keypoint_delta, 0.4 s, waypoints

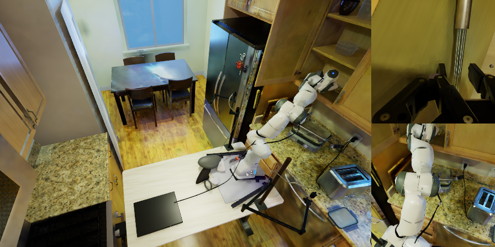R 1235 876 1463, 47 65 60, 40 -76 51, 32. Camera 1411, 0 67 74, 100 0 0

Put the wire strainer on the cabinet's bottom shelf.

R488484486498501500501494504
